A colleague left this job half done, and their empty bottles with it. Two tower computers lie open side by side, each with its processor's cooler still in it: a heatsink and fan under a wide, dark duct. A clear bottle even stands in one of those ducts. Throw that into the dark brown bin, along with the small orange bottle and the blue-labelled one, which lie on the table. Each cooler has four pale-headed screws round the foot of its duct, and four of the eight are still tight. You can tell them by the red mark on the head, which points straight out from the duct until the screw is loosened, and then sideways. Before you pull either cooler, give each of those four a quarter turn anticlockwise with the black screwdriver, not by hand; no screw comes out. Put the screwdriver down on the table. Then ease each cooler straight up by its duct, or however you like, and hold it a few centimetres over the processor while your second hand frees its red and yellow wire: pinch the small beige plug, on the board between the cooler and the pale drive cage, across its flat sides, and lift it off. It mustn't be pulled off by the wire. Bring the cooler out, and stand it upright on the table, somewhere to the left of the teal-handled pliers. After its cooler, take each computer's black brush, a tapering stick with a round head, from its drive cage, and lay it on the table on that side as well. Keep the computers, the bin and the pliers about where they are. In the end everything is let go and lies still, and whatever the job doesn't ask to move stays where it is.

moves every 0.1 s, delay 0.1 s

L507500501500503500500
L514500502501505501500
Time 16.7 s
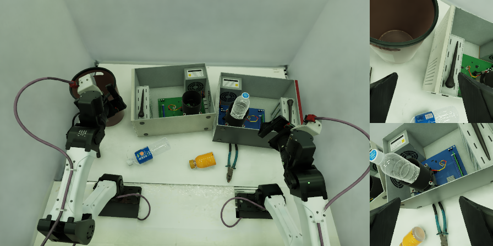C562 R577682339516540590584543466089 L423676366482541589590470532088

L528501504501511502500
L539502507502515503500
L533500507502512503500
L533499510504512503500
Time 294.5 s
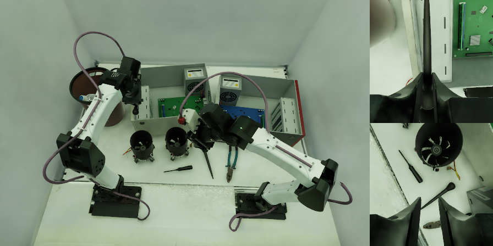C562 R508695331443578526540499592025 L443695378497587549600499507012

L473507460
L473514458
L481512469
L483516472500499499490
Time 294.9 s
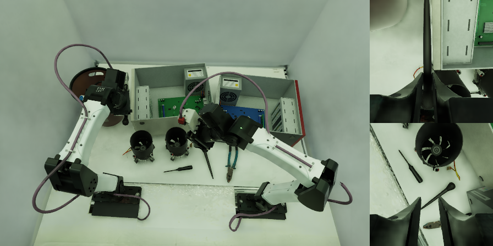C562 R508695331443578526540499592025 L434696366496587550599498510012

L484521472
L480529466499498499490
L484522474
L486521479502499499490
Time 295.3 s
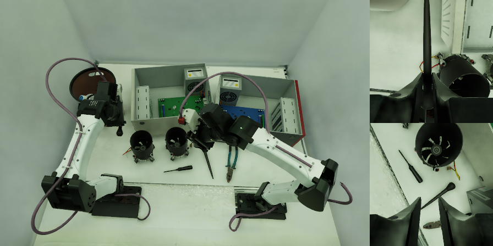C562 R508695331443578526540499592025 L428702356495588548599498512012

L486526481502499499490
L482536477501497500490
L485529481
L484528486503498500490
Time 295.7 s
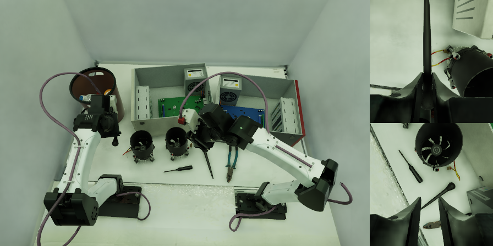C562 R508695331443578526540499592025 L423709348494588547599499516012

L482530490503498500490
L478538488502497500490
L484530491
L486530497504500501490
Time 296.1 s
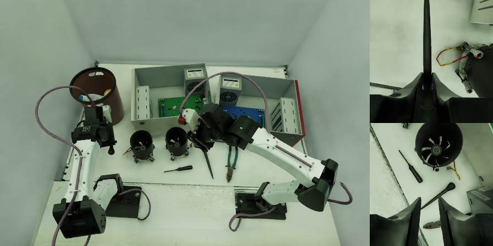C562 R508695331443578526540499592025 L417718342491588546598499521012

L486534502505500501490
L486535502505499501490
L490537503504500500490
L494532508505501501490
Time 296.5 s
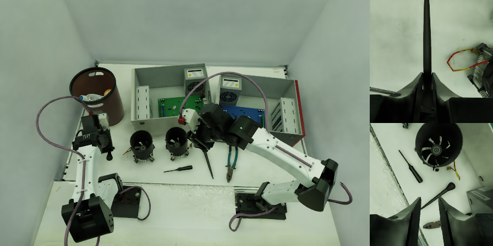C562 R508695331443578526540499592025 L412728340489588546597500523012

L497525508505502500490
L498525507504501500490
L499523506504500500490
L500523504503500500490
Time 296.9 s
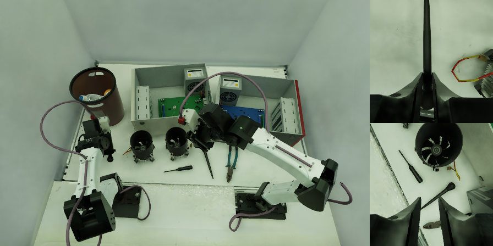C562 R508695331443578526540499592025 L411735341489587548597500522012

L500521502
L500518503
L500517502
L501515501
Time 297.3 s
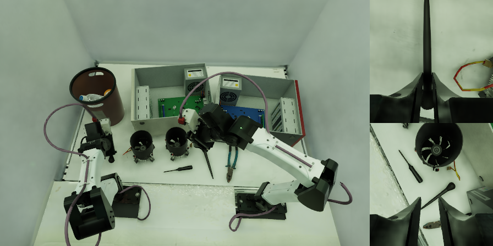C562 R508695331443578526540499592025 L411739342489587549597500522012

L501515500
L501515500
L501516499
L501515498
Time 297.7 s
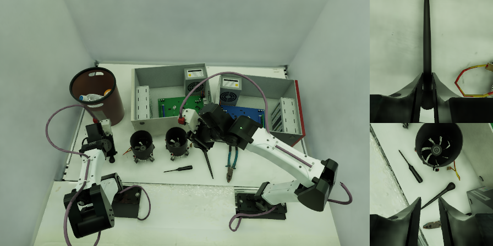C562 R508695331443578526540499592025 L411742342489586549597500522012

L501513499
L501511498
L501510498
L502509497
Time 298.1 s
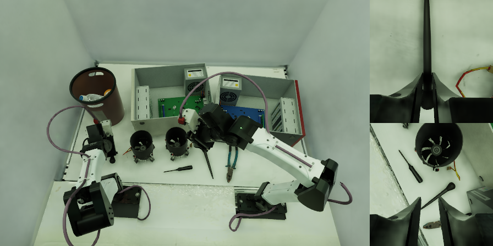C562 R508695331443578526540499592025 L411743343489586550597500522012

L502509497
L502509496
L502508497
L501504499
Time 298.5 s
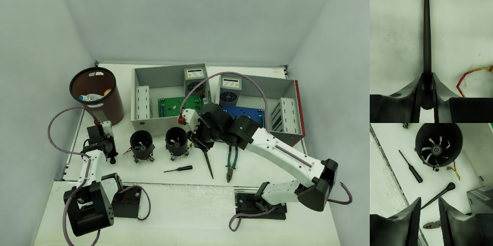C562 R508695331443578526540499592025 L411745342489586549598500522012

hold
hold
hold
hold
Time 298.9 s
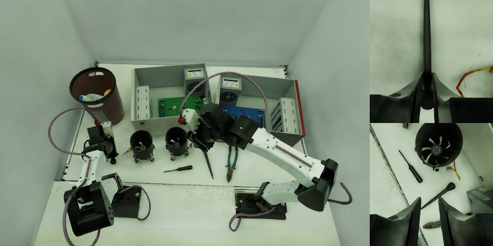C562 R508695331443578526540499592025 L411745342489586550598499522012

hold
L500500499500500500523
L500500499500500500523
L500500499500500500520
hold
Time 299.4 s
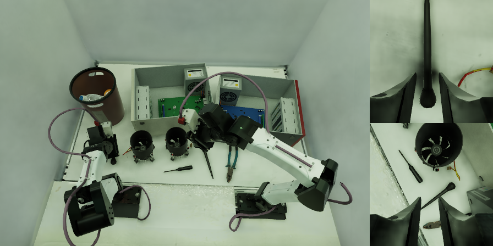C562 R508695331443578526540499592025 L411745342489586550597499522033

L500493499
L500487499
L500471499
L500456501
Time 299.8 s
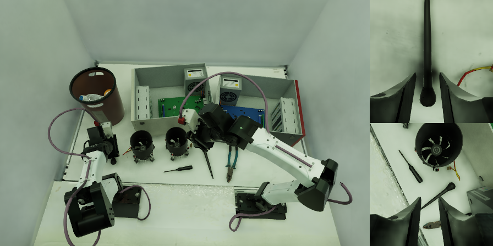C562 R508695331443578526540499592025 L412745341490586550597499522034

L499439503
L500432500
L502438494497500499500
L504444489495500498500
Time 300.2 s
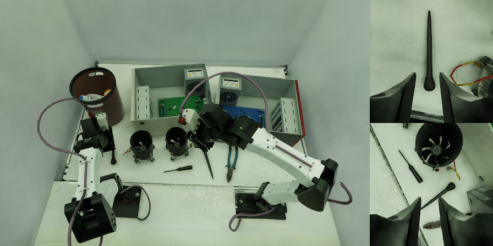C562 R508695331443578526540499592025 L410727345488584554597499522034

L505459488494500498500
L505471488494500498500
L504485489494500498500
L503492491495500499500
